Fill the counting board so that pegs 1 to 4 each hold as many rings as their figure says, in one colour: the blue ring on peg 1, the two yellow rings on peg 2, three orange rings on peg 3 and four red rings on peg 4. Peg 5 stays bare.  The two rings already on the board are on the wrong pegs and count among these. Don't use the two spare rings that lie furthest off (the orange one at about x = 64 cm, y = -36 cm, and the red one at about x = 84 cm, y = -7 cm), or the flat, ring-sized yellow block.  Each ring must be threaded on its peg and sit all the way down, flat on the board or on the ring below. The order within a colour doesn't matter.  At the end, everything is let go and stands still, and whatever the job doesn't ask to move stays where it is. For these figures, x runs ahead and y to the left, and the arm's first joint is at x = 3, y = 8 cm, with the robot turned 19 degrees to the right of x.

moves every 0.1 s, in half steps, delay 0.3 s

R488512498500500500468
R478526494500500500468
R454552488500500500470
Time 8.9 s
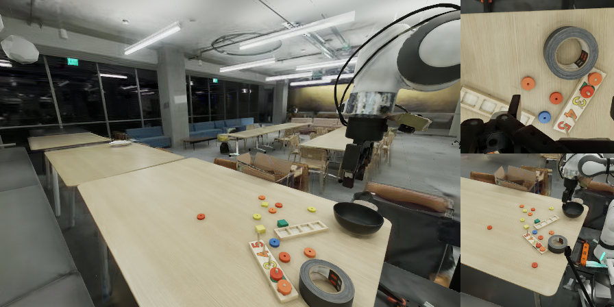C515 R574554359494600496425493434084e667490279

R432574482500502500479
R413596477499506498488
R401608475500506496500
R396616473500508496500
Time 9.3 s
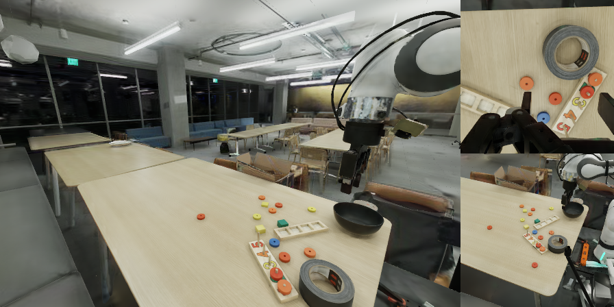C515 R572558358494600497426493433061e666489280

R394616474498508496500
R394618472498510496500
R394616472498510494500
R394616474498510494500
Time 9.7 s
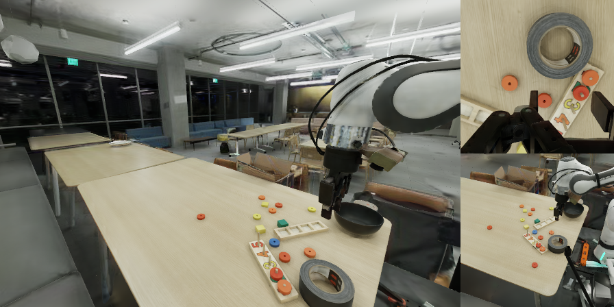C515 R559573355495600499424496435053e658483286

R394612474498510494500
R405604478497510497500
R416598485497508497500
R438588497498506496500
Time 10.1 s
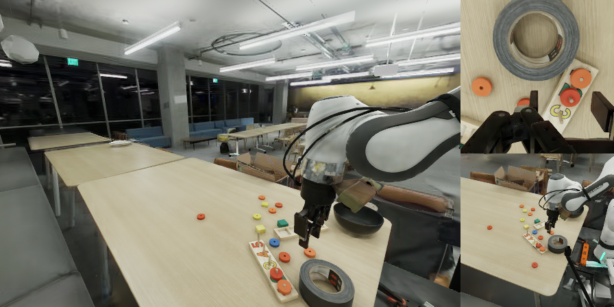C515 R545590351498600501422499438053e643476297

R457578505498506496500
R471562509
R479548511
R483528511
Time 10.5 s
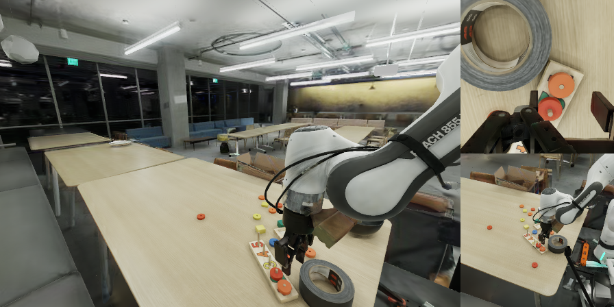C515 R536604347499600500420499440053e628473307

R487512510
R489502509
R489498509
R491498510
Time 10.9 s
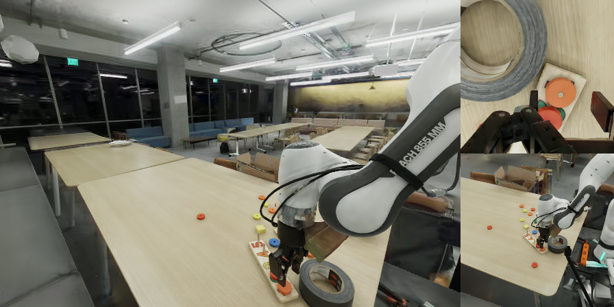C515 R534612347500600499419499441053e621473313

R491498510
R493500509
R493502505
R496502502
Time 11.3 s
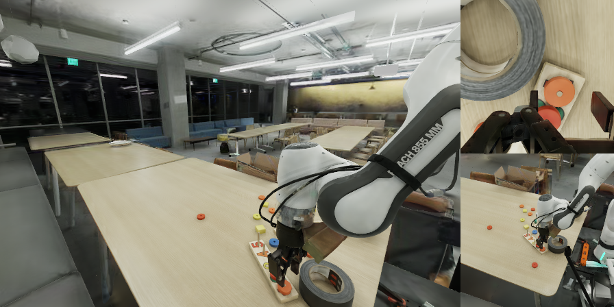C515 R533612347500600499419500441053e620473314

hold
hold
hold
hold
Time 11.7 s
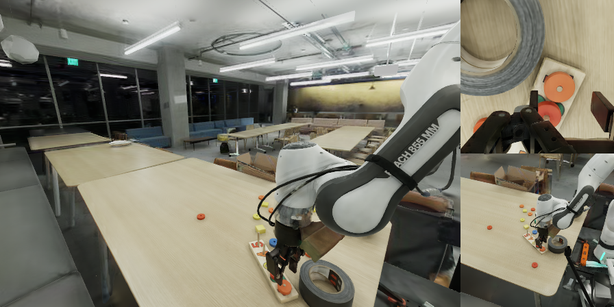C515 R532612348500600500419500442053e619474314

hold
R501512502
R501524502
R503536501500494500500
R504544500500488500500
R506542500500484500500
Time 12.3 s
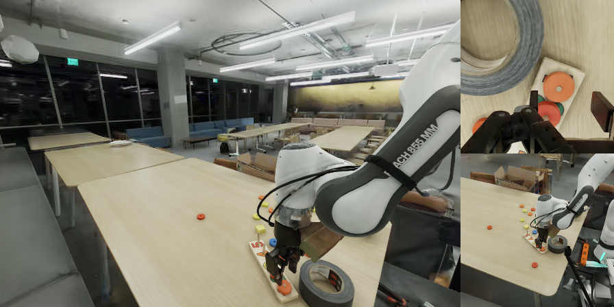C515 R532612348500600500419500442053e619474315

R506538500499484498500
R506528500499488498500
R506520500500492500500
R504510500500494500500
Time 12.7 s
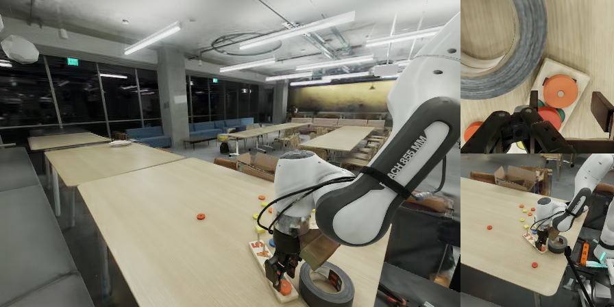C515 R532618349500600500421500438053e615474319

R504504500
R505502502
R505502502
R505502502
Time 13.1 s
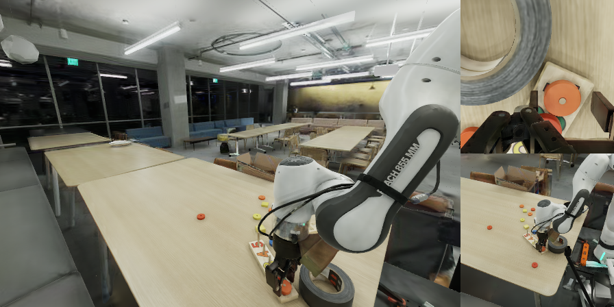C515 R532620348500600500423500436053e613475321

R505502502
R504502500
R504502500
R504500500
hold
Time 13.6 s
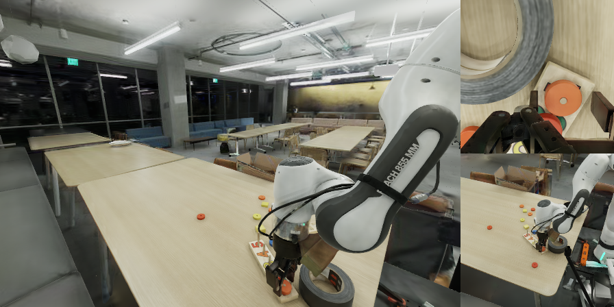C515 R532620349500600500424500435053e613475321

hold
hold
hold
R500498500500500500460
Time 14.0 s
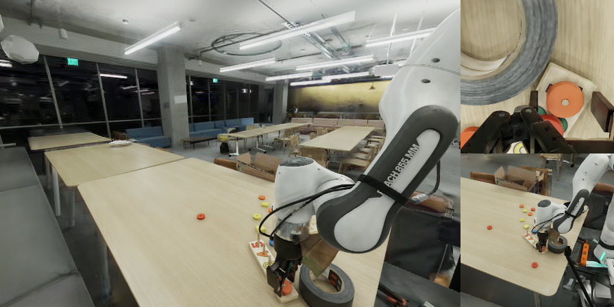C515 R532621349500600500424501435053e613475321

R500498500500500500460
R500498500500500500460
R500498500500500500460
R500498500500500500464
R500498500500500500464
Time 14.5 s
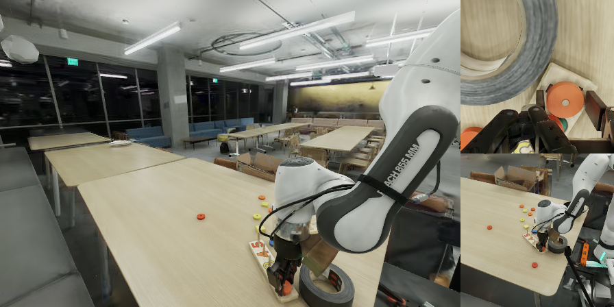C515 R532621349500600500424501435039e613475321

R500498500500500500464
hold
hold
hold
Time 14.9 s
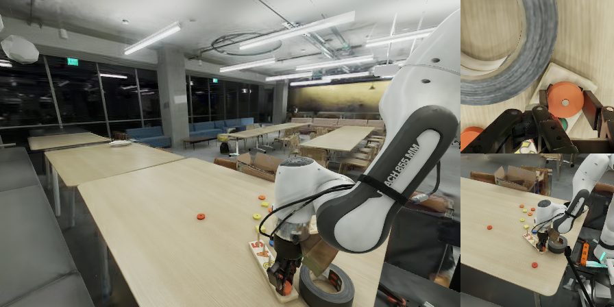C515 R532621349500600500425500434036e613475321

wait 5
R501496497
R503490497
R503486497
R505484496
R506482493
R506482493
R505470491
R505460491
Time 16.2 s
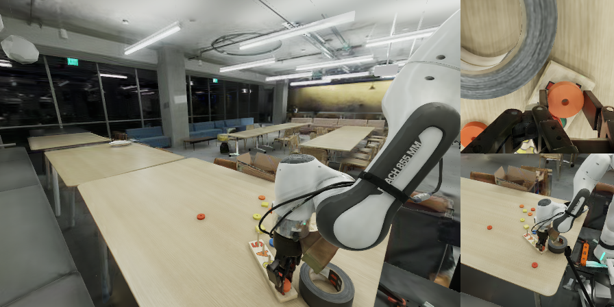C515 R532619349499600501424500434036e614475320

R504448490
R503442490
R500446489
R501452491
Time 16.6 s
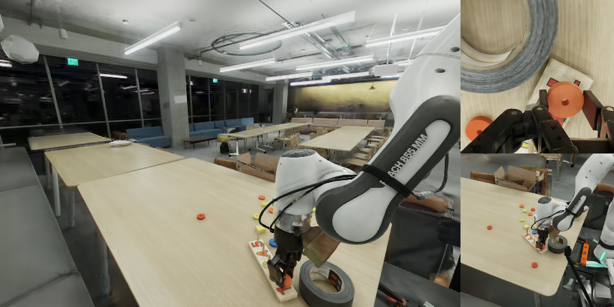C515 R533615350500600501424500435036e617474317

R499468492
R499482492
R499492492
R498498490
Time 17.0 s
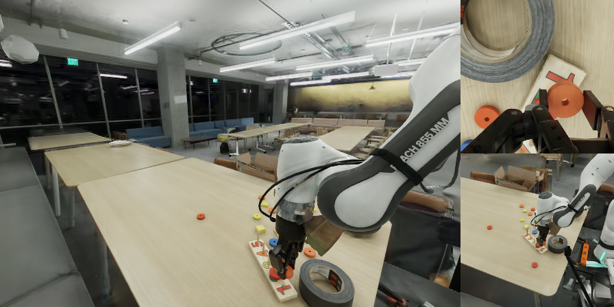C515 R533608349499600502424501435036e622473312

R498500490
R497498493
R496498495
R495500498
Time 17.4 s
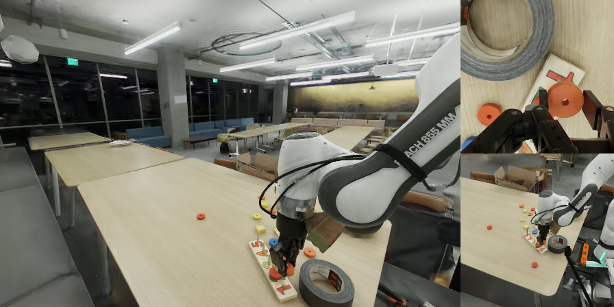C515 R533607349500600502424501434036e623473311

hold
hold
hold
hold
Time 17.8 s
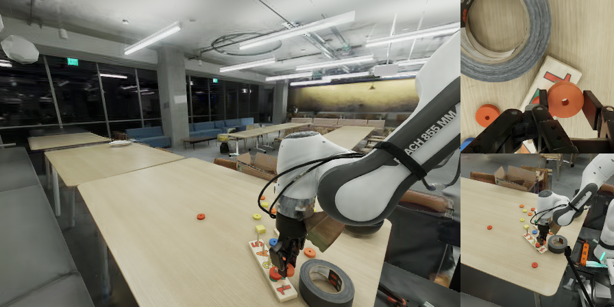C515 R533606348500600501425501434036e623473311

hold
hold
hold
hold
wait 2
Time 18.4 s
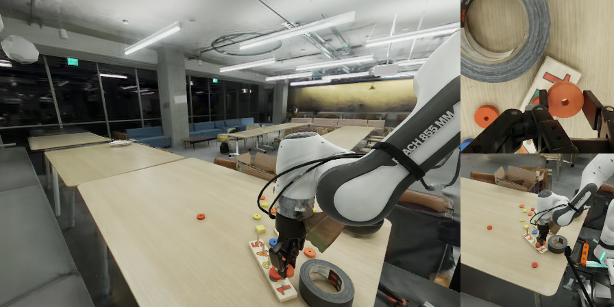C515 R533606348500600500425501434036e623473311

hold
R497500514
R493500526
R487500548500510500490
R482502568500520500490
R480504584502536499490
R477506593501548497490
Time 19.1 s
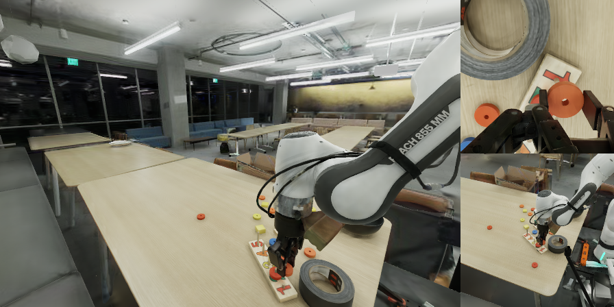C515 R532606349500600500424500435036e622473312

R479510586501554497490
R480516577501556497490
R486526555503546497490
R490532539503536497490
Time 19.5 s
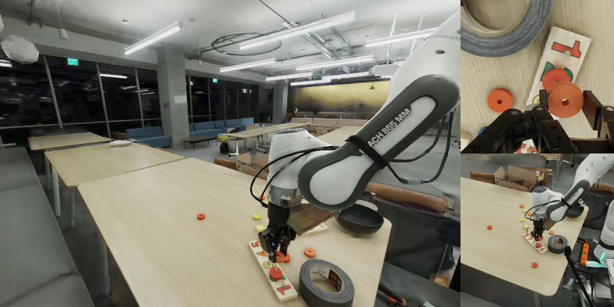C515 R529606360499600499414498449036e619474317

R492530523503522497490
R493526514504512498490
R495518513504506500490
R496510512
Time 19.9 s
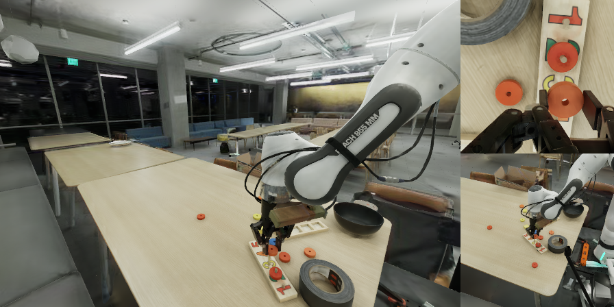C515 R528609367500600498405499470036e614475323

R498506512
R499504513
R499504513
R499504513
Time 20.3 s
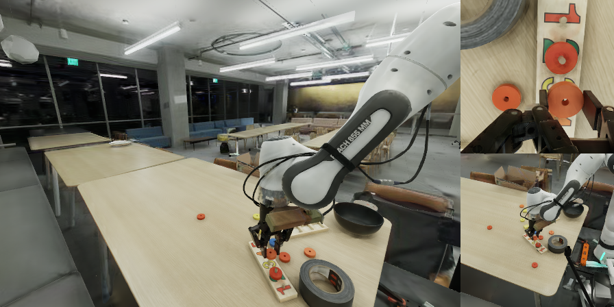C515 R527612368500600498404500473036e612476326

R498506512
R500506511
R500506511
R500506511
R501506513
R501506513
R501504513
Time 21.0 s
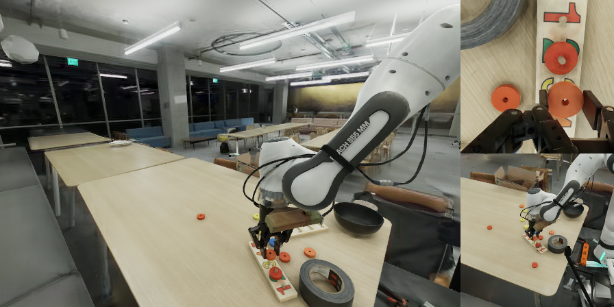C515 R527613368500600498404500473036e612476326

R500504511
R500502511
R500502511
R501502508
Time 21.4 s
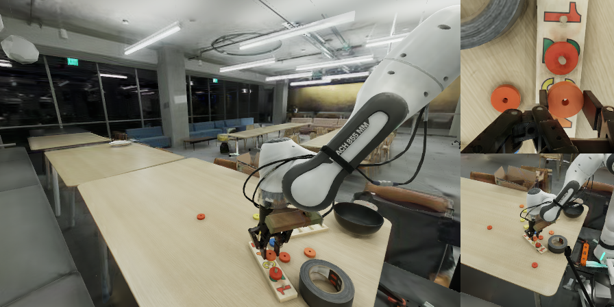C515 R527613368500600498404500473036e611476327

R502502504
hold
hold
hold
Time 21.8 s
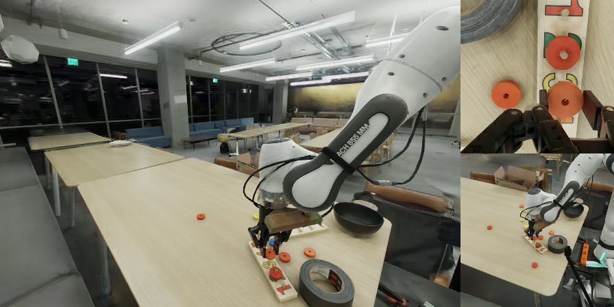C515 R527613369500600500404500474036e611476327

hold
hold
hold
hold
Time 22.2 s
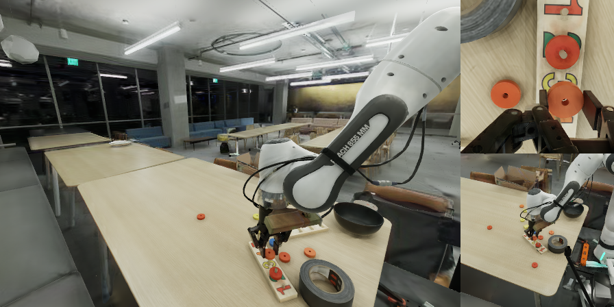C515 R526613369500600500404500474036e611476327

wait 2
R500506500
R500512500
R500520500
R499526498
R497522499
R497522499
R496520502
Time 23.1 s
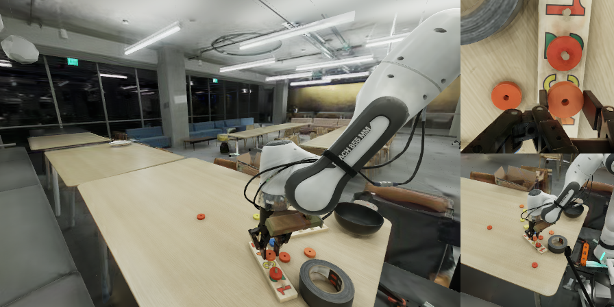C515 R527615369500600501404500473036e611476328

R496520502
R497520503
R499522503
R499520503
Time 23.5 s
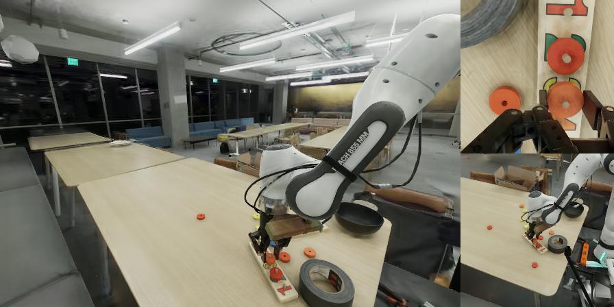C515 R527617369500600500404500473036e609477329

R499516503
R498512505
R498508505
R498506505
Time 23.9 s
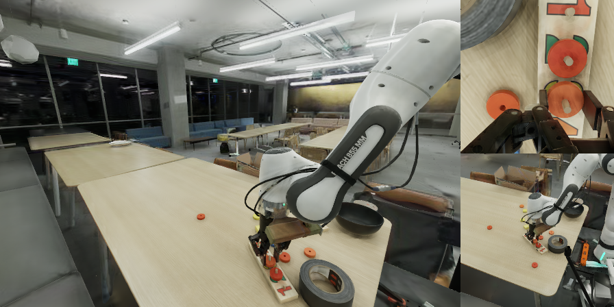C515 R527619368500600500404500473036e608478330

R498504505
R498504505
R498504505
R497504503
R496502502
R496500502
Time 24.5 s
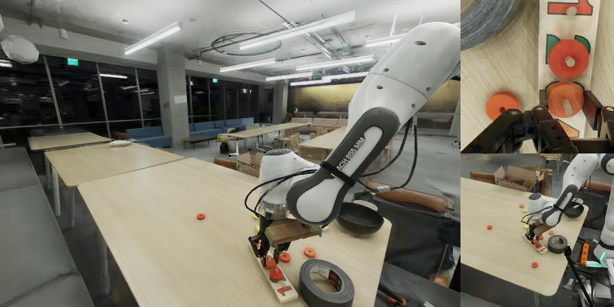C515 R527620369500600500404500473036e608478331

R496500500
hold
hold
hold
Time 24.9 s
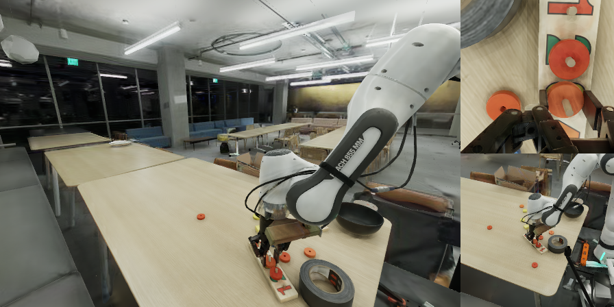C515 R527621369500600500404500474036e608478332

hold
hold
hold
hold
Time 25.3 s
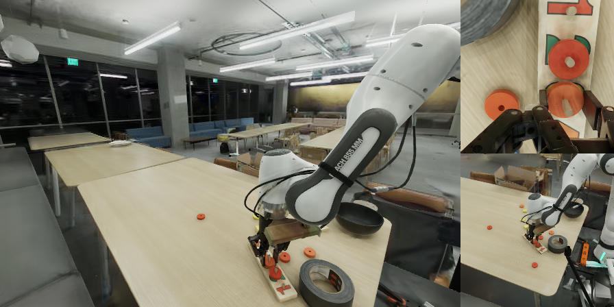C515 R527621369500600500404500474036e607478332

hold
R502500499499500498516
R502498499500500500516
R502498499500500500516
R502496499500500500511
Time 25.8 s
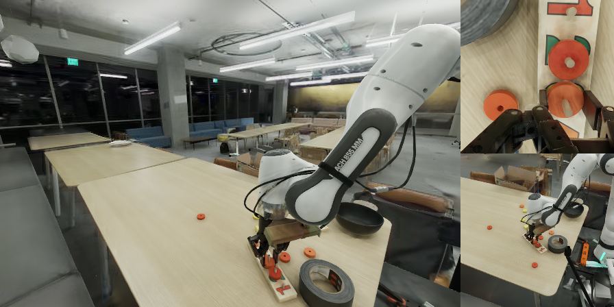C515 R526621369500600500404500473036e607478332

R503478501
R503458501
R505420496
R506386489
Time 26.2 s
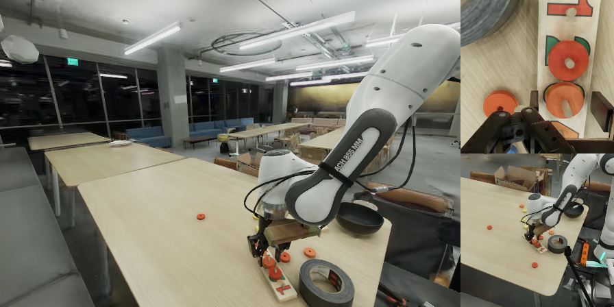C515 R526621369500600500404500473052e608478331

R515392457
R523414428
R526470427
R532518440
